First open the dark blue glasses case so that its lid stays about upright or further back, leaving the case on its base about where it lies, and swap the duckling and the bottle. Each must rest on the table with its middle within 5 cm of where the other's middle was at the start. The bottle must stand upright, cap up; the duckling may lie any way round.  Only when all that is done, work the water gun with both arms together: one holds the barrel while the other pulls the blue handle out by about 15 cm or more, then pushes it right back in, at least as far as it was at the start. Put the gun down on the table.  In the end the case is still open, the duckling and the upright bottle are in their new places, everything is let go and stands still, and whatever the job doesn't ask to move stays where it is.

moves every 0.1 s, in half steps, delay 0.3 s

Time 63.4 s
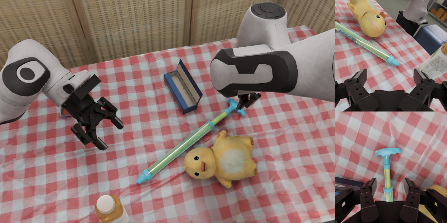C559 R548690373498600499562501421050e570561277 L465688340567559454468467411080e394609260

R512528526503496495500 L541496461507466551500
R511518521503496495500 L543498453507466551492
R510514519503496495500 L542502449507466551495
R510510517503498495500 L541502446507466553491
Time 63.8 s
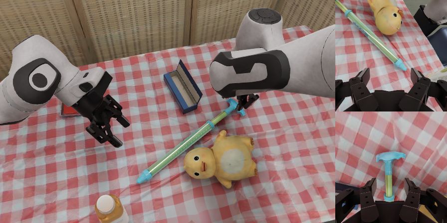C559 R549697375498600498564500423050e570564282 L472686341560573468491466407070e395597255

R510510517503498495500 L537504445507464555495
R511510515503498495500 L533506444507464555491
R511510515503498495500 L530508448508464556494e618376458
R511510515503498495500 L525518453508464556492e629388465
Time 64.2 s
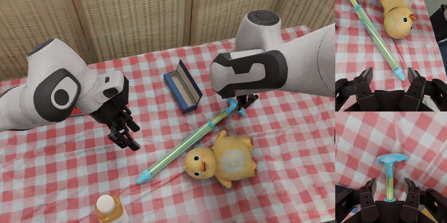C559 R549698376498600498564500423050e570565284 L481684337550584479514468406059e401584250

R509508513503498495500 L521526460508462556500
R509508513503498495500 L520546472508462556500
R509506513503498495500 L517556482509464554500
R509506513503498495500 L506548493509474544500
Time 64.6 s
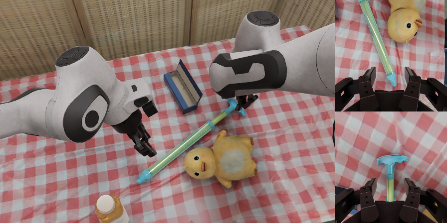C559 R549699376498600498564500423050e570566285 L489684331534593489537475410049e414572247

R509504513503498495500 L498544501510478535500
R509504513503498495500 L489538510509480529500
R509504513 L484538513510482525500
R509504513 L488534514509484521500
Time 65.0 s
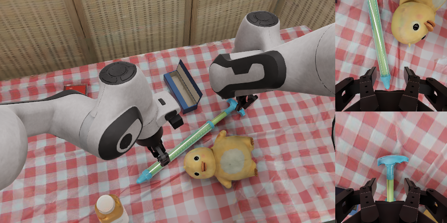C559 R549699377498600498564500424050e570566285 L494690328517598493553485416049e428565249

R508504510 L492526515508488517500e533500515
R502504507 L492516515507490514500e528500511
L496512517507490512500
L497512520507490512500
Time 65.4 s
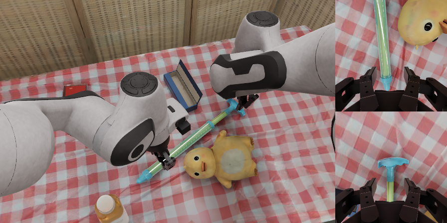C559 R551700378499600499565500424050e570566286 L494697328508600496560492420049e434565252

L499514520505492512500
L499512518506494510500
L500506516504496507500
L496502516503496505500
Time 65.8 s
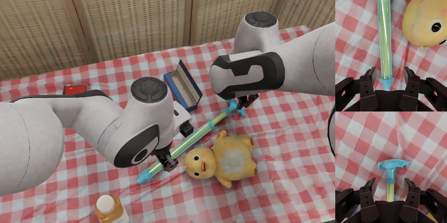C559 R550700378500600500566500425050e569567286 L494699328503600498563496423049e436565254

L494500515
L494500517
L494500515
L497498512
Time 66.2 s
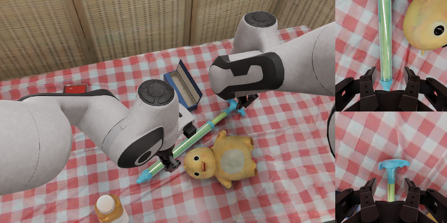C559 R550700378500600500565499424050e569567286 L495700328501600498564498423049e438566255

L500498508
L499498504
hold
hold
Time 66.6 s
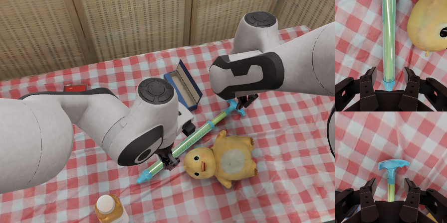C559 R550700378500600500565499424050e569567286 L494700330500600499565499424049e438566255

L496498499
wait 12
L499502496
L499502496
R500520498 L499522496
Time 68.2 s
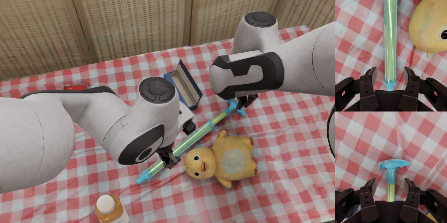C559 R550700378500600500565499424050e569567286 L494700331500600500565500424049e439566255

R499540496 L499542496
R499564496 L499566498
R497586495 L507586498
R499584498 L516580500500500494500
R498572500 L522570504500500492500
R499546504 L522546510501500490500
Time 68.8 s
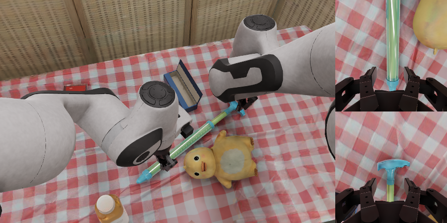C559 R550705377500600500565499424050e569568288 L491705330496600500565502424049e439567257

R500526508 L521528516502500492500e486530530
R501512511 L520516520502498492500
R501506511 L518510519504498493500
R501506511502502500460 L519510515502498492460
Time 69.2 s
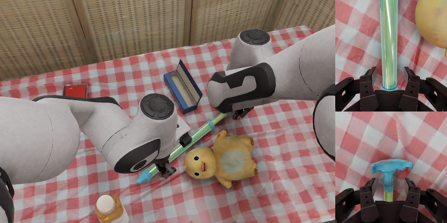C559 R550713376500600499566499424050e569572292 L491712328497600498564500423049e438571262

R501506511502502500460 L517510513501498494460
R502508509502502500460 L516510510501500494460
R500508506500502500461 L513508507501500496463
R499508504500502500470 L509506504501500496472
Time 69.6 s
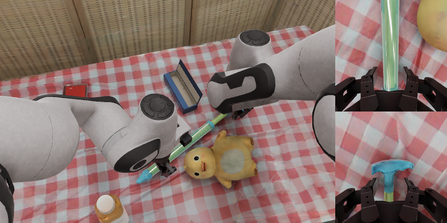C559 R550713377500600499565500424039e569572292 L492712329498600499564501424037e438572263

R497506503500500500479 L506504500499500498475
R498506500498500500483 L504504499499500498475
R498506500498500500483 L505504497499500498475
R499506498498500500483 L505504497
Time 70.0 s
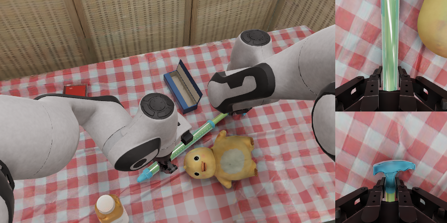C559 R550713378500600500565500424017e569572293 L493713330499600500565501424025e437573264

R499506498 L505504497
R499506498 L503504497
R499506498 L503504497
R499506498 L503504497
R499488496 L503488497
R499472496 L503470497
R499454496 L503452497
R499436496 L503436497
R515440508 L500442494
R529450518 L496452493
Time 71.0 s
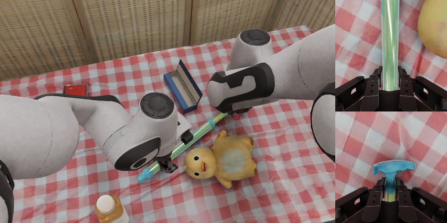C559 R550712378500600500565500424017e569572292 L494712331500600500565500424025e437573263

R549466533 L493464488
R569476546 L488474482497502505490
R582482558 L484478481496504507490
R564488547 L480482482496502507490
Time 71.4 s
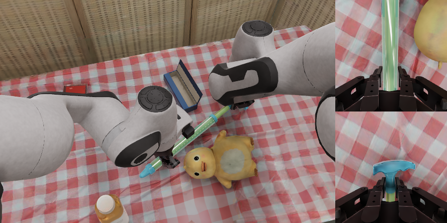C559 R552707381501600501565500424017e570571292 L495707333503600501566499425025e436572262

R561490551 L476484481496502507490
R560492555 L477488484498500508490
R567490562 L483492487
R555490551 L490498491
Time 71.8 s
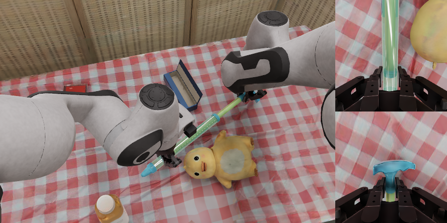C559 R563706388501600500564499423017e573573294 L496706332502600500565499424025e436570260

R559490552 L497502495
R556488549 L500504498
R552486548 L502504500
R548484545 L504504501
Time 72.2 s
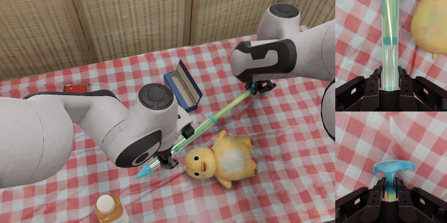C559 R571707395501600501564499423017e575577298 L493704330500600500565500424025e437568258

R542484540 L504504501
R528482528 L504504501
R523482524 L504504501
R519482521 L504504501
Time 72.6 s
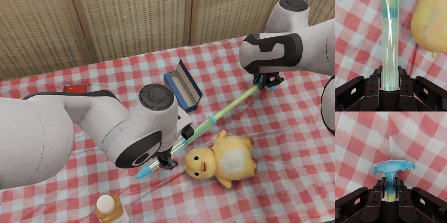C559 R578707401502600500564499423017e578580300 L493704330499600500564500424025e437568258

R520480520 L504504501
R520480520 L504504501
R522480518 L504504501
R522480518 L504504501
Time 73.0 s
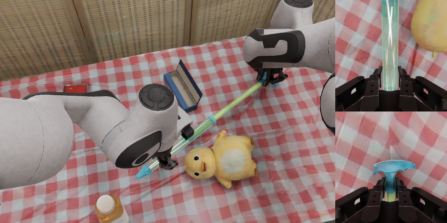C559 R581707404502600500565499424017e579582302 L493704330499600500565500424025e437568258

R519480515 L503504503
R514480512 L503502503
R510478509 L503502503
R506478508 L503502505
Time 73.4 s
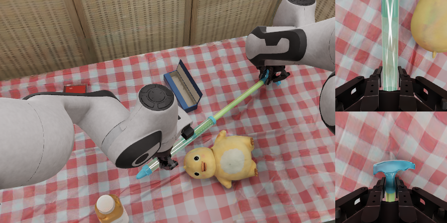C559 R583708405502600500565499424017e579584303 L493704330500600500565500424025e437568258

R505478505 L503500505
R503478505 L503500505
R501484502 L501500504
R499488498
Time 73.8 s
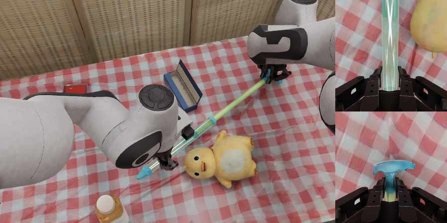C559 R584707406501600500565499424017e580584304 L493704330500600499565500424025e437568258

R495494495
R493496494
R495498495
R495498495
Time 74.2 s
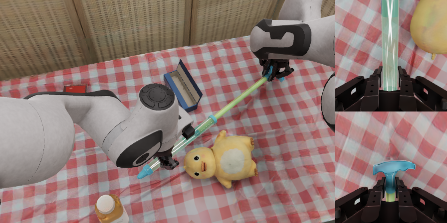C559 R585705407500600500565500424017e580584304 L494704330500600500565500424025e437568258

R498498493
R498498493
R498498493
R498498493
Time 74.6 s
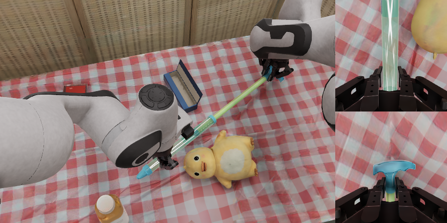C559 R585705407500600500565500424017e581584303 L493705330500600500565500424025e437569258

R498498493
R498498493
R498500493
R498500493
R497502495
R499502498
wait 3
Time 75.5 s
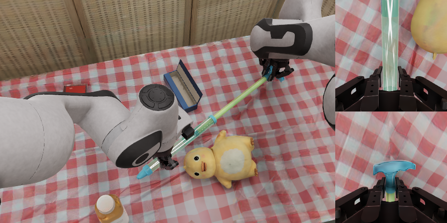C559 R584705407500600499565500424017e581584303 L493705330500600500565500424025e437569258

R486502488
R473502477
R453502459
R437500447
R435500446
R430500443
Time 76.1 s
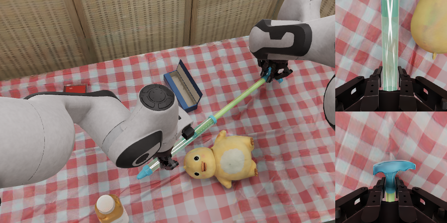C559 R582705404499600498565499424017e580582302 L493705330500600500565500424025e437569258

R430498441
R437498447
R436498444505500497490
R434498444507500498490
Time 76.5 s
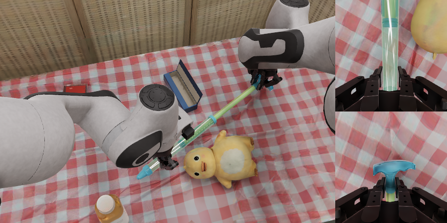C559 R571705396499600497565499424017e576577298 L493705330500600500565500424025e437569258

R441498448507500498490
R439498447507500498490
R438498445505500497490
R446498453505500497490
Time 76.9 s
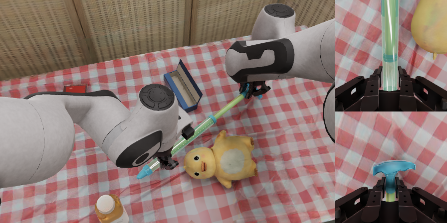C559 R561705387499600497565499424017e573573294 L493705330500600500565500424025e437569258

R449498458505500497490
R456498464507500498490
R460498469507500498490
R466498473507500498490
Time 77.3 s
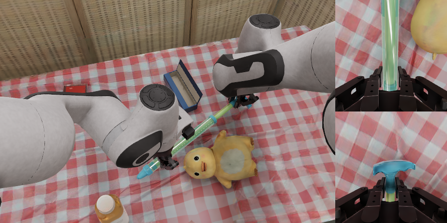C559 R551705378499600497565498424017e570569290 L494705330500600500565500424025e437569259

R479500486507500498490
R484500492
R485520494 L503516503
R486536498 L503532503
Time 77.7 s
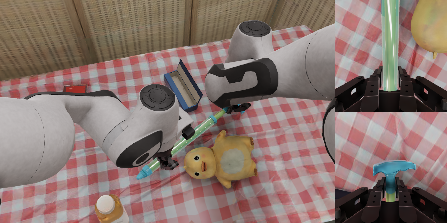C559 R547705374499600498564499423017e568567287 L493705330499600499564500423025e437569259

R488548499 L503544503
R491558504 L507552504
R492552508 L511546505499496496490
R493544511503494497490 L513538507500496494490
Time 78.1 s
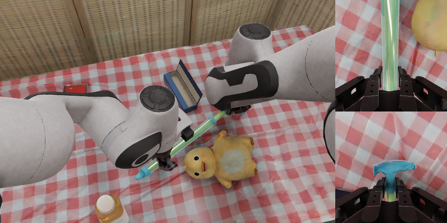C559 R547706373499600499563500422017e568568287 L492707330498600500563501422025e437569260

R494530515503494497490 L514526512501496494490
R493518519505494497490 L513516514503494495490
R493514519505494497490 L513510514503494497490
R491512518505494497490 L511508513503494497490
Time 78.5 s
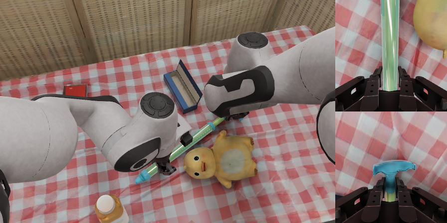C559 R547712371499600498563499422017e568570290 L492712328498600498563500422025e437572262

R491512518505494497533 L511508513503494497525
R491512518505494497533 L511508513503494497525
R491512518505494497532 L511508513503494497525
R497512520505496497524 L505508505500496498517
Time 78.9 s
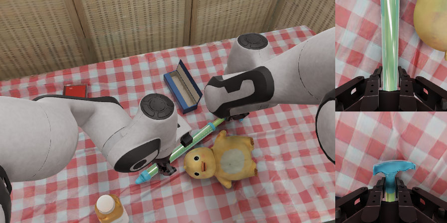C559 R547712372499600498563499422018e568570290 L492712329498600499563500422025e437572263

R505512522504498499516 L497510495498498500508
R511508521502502499507 L494506492
R510506517 L493504494
R505502512 L495498497
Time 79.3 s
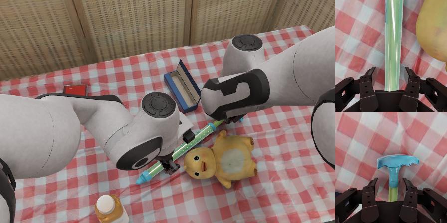C559 R545713372500600499565499424050e567570290 L494713331500600500565500424050e437573264

R499500504 L497496497
R496498499 L499496498
R497496497 L499496498
R497496495 L499496498
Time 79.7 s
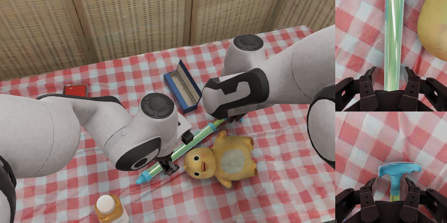C559 R546714374500600500565500424050e567572292 L494714331500600499565499424050e437574265

R497496495 L499496498
R497486495 L499484498
R497474495 L499474498
R499442496 L497442497
R501410494 L493412496
R502376490 L488382491e494438420
R503354486 L481366485497502505500e500430405
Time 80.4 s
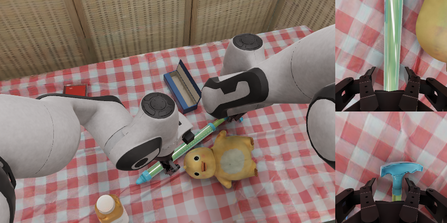C559 R545713375500600501565501424050e567570290 L495712331501600501565500424050e436572263

R504352483496500501527 L478366480496502507527
R505358479495500503527 L475376475494504507527
R504392476495500503532 L476410473494504507531
R504422476495498503524 L478438472494504507523
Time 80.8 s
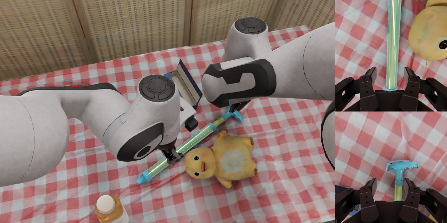C559 R545696377501600502565501424053e567565283 L496694334503600502566499425053e436566254

R504458476495498503515 L481472470492502506514
R504480476493498504507 L485492469491502504506
R504494478493498504500 L489502470491502504500
R504496478493498504500 L490504473491502502500
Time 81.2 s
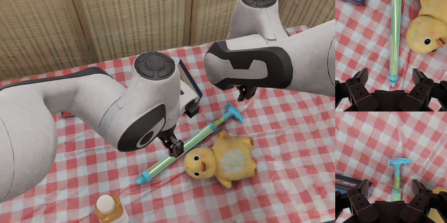C559 R545682377502600503564501423085e568560276 L495681334502600504565502424085e437560245

R501496480493498504500 L492504475491502502500e497498495
R501496480493498504500 L491502477491502502500e497498495
R503494482495498503500 L492502482493502502500
R503492488 L497502489
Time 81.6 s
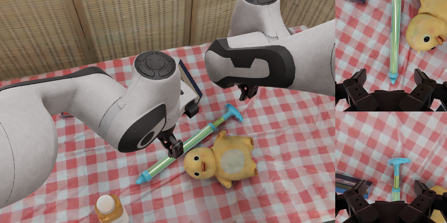C559 R546682376501600502564501423085e569560275 L494681333501600502565501424085e438559244

R502492492 L500500494
R500494492
R500498494
R500502494
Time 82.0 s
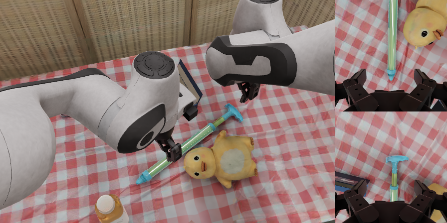C559 R546681375500600500564500423085e569559274 L494681330500600499565499424085e438559243

R500502498
hold
hold
hold
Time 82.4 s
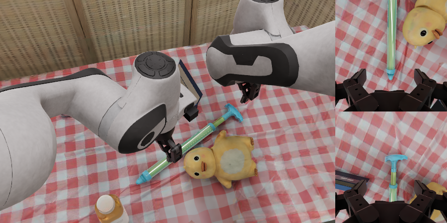C559 R546681374500600499565500424085e569559273 L494681330500600499564500424085e438559243

hold
hold
hold
hold
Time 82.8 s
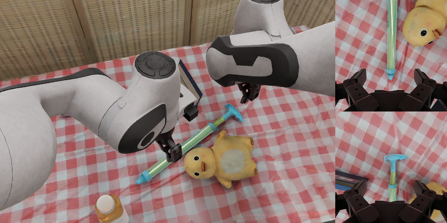C559 R546681374500600499565500424085e569559273 L494681330500600499564500424085e438559243

hold
hold
hold
hold
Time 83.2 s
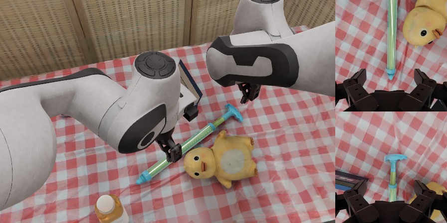C559 R546681374500600499565500424085e569559273 L494681330500600499564500424085e438559243

hold
hold
hold
hold
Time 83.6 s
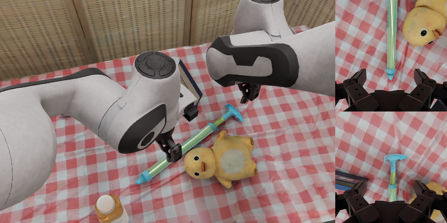C559 R546681374500600499565500424085e569559273 L494681330500600499564500424085e438559243

done
